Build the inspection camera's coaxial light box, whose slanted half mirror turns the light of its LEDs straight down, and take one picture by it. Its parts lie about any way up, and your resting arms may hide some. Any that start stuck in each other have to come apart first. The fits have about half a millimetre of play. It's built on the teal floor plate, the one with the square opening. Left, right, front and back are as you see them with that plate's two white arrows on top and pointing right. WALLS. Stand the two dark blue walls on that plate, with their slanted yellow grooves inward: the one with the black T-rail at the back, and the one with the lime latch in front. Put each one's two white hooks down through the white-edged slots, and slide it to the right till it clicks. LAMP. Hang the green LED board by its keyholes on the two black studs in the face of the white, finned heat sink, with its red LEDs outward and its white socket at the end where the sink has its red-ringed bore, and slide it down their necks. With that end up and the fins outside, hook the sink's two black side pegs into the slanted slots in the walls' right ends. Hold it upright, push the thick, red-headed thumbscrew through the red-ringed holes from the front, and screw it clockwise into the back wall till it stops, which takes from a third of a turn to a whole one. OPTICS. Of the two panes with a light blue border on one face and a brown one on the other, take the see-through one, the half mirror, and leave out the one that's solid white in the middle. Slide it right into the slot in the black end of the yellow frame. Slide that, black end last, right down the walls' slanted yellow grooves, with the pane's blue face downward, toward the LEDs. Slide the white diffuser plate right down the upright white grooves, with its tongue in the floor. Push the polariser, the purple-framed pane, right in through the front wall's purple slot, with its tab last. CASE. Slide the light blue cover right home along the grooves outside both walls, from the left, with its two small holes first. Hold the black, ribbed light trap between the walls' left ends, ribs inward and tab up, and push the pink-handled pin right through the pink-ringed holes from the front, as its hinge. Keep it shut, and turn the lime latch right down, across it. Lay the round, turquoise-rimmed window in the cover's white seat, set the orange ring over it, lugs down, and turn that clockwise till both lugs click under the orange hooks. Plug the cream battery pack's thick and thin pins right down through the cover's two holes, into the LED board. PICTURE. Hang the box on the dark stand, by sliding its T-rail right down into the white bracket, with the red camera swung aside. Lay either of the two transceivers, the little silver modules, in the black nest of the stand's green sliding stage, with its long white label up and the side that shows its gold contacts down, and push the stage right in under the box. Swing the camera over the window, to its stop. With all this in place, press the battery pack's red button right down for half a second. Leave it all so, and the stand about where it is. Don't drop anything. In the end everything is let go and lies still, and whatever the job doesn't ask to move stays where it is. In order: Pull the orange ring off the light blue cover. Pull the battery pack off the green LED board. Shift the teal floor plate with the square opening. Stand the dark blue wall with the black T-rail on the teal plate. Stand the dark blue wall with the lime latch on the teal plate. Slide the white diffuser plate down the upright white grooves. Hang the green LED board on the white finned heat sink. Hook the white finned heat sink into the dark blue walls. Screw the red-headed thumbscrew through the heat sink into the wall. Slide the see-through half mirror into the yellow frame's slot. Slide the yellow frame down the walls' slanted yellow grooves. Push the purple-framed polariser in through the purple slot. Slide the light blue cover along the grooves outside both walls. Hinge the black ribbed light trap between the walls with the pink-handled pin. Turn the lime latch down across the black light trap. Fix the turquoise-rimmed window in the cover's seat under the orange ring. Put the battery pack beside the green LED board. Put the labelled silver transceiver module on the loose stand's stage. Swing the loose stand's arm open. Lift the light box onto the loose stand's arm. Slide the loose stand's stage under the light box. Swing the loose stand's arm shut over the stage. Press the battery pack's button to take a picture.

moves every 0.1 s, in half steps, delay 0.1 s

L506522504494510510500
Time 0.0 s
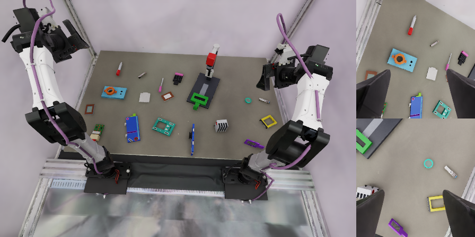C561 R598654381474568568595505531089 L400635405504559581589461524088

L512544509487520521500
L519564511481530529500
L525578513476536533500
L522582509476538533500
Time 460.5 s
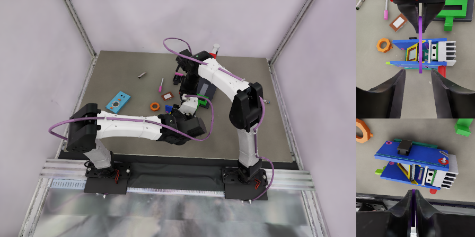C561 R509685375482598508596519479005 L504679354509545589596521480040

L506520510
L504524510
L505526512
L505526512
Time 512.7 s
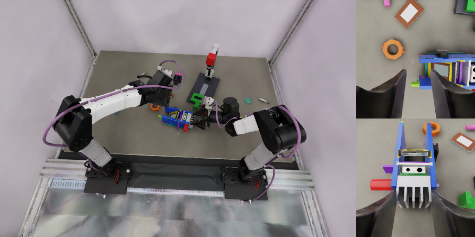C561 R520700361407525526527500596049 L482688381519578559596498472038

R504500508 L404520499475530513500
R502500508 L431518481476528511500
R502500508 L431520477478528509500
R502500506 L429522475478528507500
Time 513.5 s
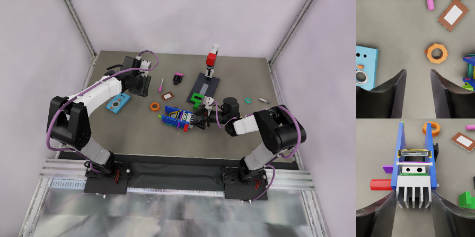C561 R520700361407525526527500596049 L457689392523581554593499463038

R502500506 L423522474486528499500
R500500504 L437518473488522499500
R500500504 L443520473490524498500
L448524468492528496500
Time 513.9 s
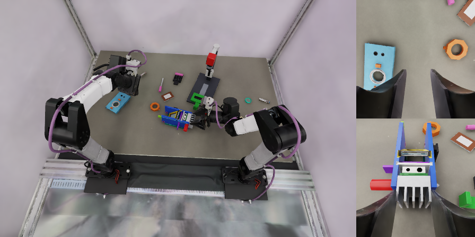C561 R520700361407525526527500596049 L446689395524580555592499461038

R500500504 L433526471494528494500
L421538474496524494500
L429548473500524492500
L447554470500526492500
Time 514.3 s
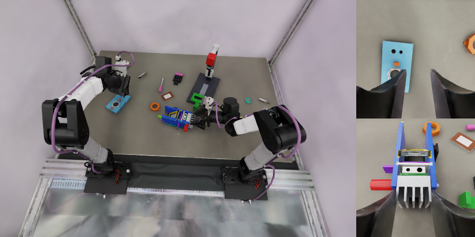C561 R520700361407525526527500596049 L432692396526578557591500458038

L473546469498526492500
L483542471498524492500
L491544468496524492500
L488550463494522490500
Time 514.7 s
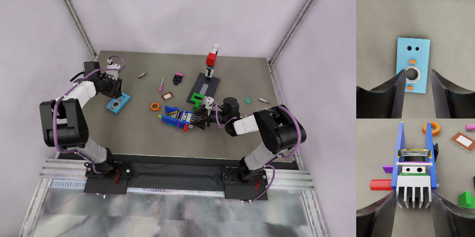C561 R520700361407525526527500596049 L424696397529573562589504454038

L490552460490518490500
L498550462490518490500
L506548462488518491500
L508546462486516491500
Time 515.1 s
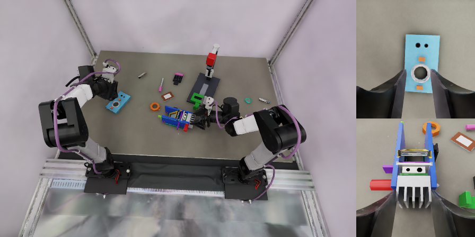C561 R520700361407525526527500596049 L420698397530571564588506453038

L508544462485516489500
L508546460485514489500
L508546458483514489500
L514544457483514489500
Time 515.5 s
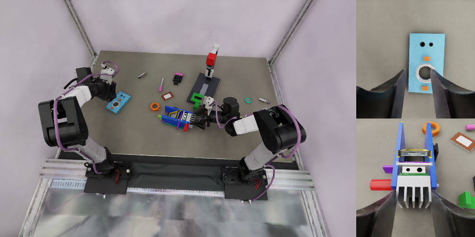C561 R520700362407525526527500596049 L417700397530570565588507452038

L518540459481514489500
L524538459481514489500
L524538459479512489500
L524536457479512487500
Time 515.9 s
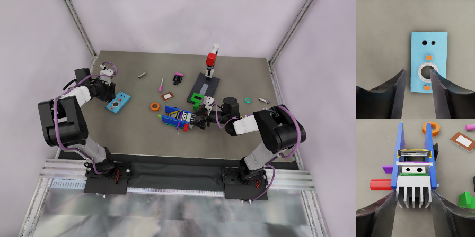C561 R520700362407525526527500596049 L416700397530569566587508451038

L524538457479512487500
L522536457479510489500
L520530459482506491500
L514520467484504493500
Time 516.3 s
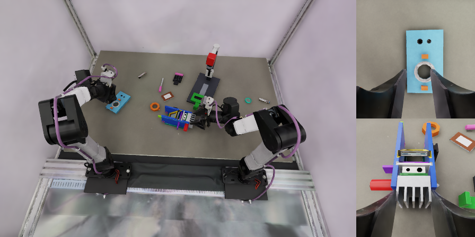C561 R520700362407525526527500596050 L418703395535570562585503448038

L509512478488502495500
L505506486492500496500
L502502494
hold
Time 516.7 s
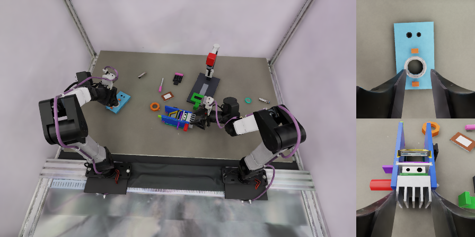C561 R520700362407525526527500596050 L420705392538573557584498446038

L498496502
L496496504
L496496506
L496496506
L496496506
L496496506
L496496506
L498496506
L498496504502500502540
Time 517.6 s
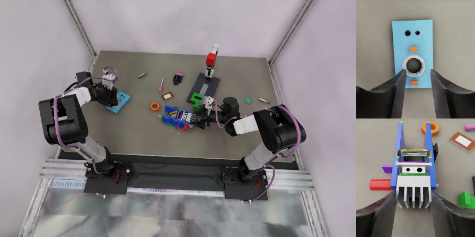C561 R520700362407525527527500596050 L420705391538573557584498446038

L498496506502500502540
L498496504502500502539
L498496504502500502512
L498496504502500502508
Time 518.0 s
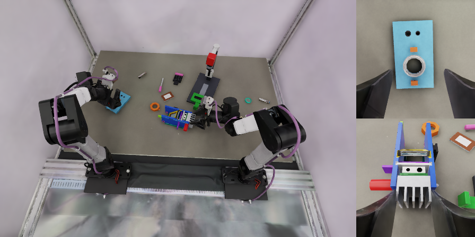C561 R520700362407525527527500596050 L420705392538573557584498446087

L498498504
L498498504
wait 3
L498516504502498500500
L496532506
L494544506502496500500
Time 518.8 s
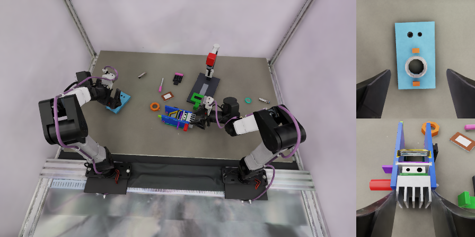C561 R520700362407525527527500596050 L419704394537572559585500447087

L496552498
L498546490498496500500
L500538490
L500532490
